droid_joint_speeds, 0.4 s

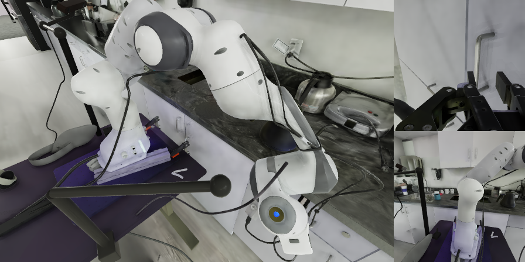R joints -70 46 -7 -100 74 139 -45, 258 -637 -87, 61 -10 -78, 79 0 62, 31. Camera -181 -624 549, 50 56 -67, 74 -67 0

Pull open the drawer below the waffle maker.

[0.00, 0.16, 0.07, 0.13, 0.04, 0.08, -0.02, 0.64]
